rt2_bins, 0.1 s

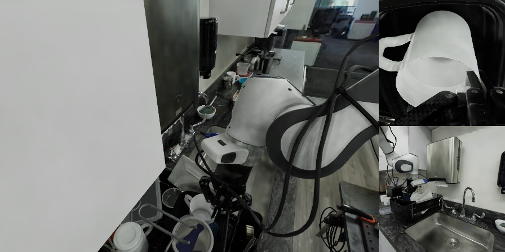R 571 224 209, 10 36 -93, -99 -10 -14, 5. Camera 500 473 667, 40 -70 -59, -87 -49 -2

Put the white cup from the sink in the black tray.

0 128 128 128 128 128 127 255
